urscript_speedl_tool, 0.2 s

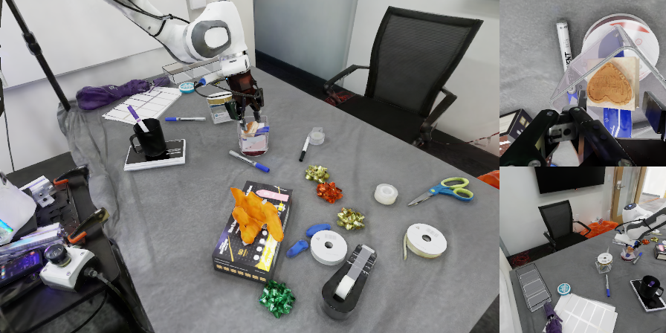R -21 499 761, 20 95 -26, 71 4 70, 60. Camera 604, -3 67 74, 100 5 0

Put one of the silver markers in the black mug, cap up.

speedl(in_tool([-0.069, -0.031, -0.089, -0.02, 0.17, -0.01]), a=5)
rq_move(128)
